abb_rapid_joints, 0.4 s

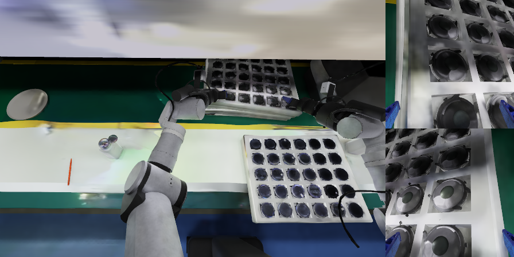R joints -31 -31 5 -77 -45 40 -79, 605 -259 121, 82 23 -52, 2 -92 -39, 103. L joints -51 25 -22 -52 60 31 91, 651 99 120, 74 -44 -51, -25 -89 39, 103. Camera 152 199 740, 44 -1 -90, 0 -100 1
T_ROB_R: MoveAbsJ [-30.9,-30.6,4.7,-76.9,-45.3,40.2,-78.6], vmax, fine, tool0;
T_ROB_R: g_MoveTo 103.4;
T_ROB_L: MoveAbsJ [-50.8,24.6,-22.0,-51.8,60.0,30.6,90.8], vmax, fine, tool0;
T_ROB_L: g_MoveTo 103.4;

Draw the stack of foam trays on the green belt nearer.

T_ROB_R: MoveAbsJ [-32.6,-27.8,5.6,-73.0,-42.9,37.6,-78.4], vmax, fine, tool0;
T_ROB_R: g_MoveTo 103.3;
T_ROB_L: MoveAbsJ [-52.8,21.2,-22.4,-45.9,60.2,27.2,92.7], vmax, fine, tool0;
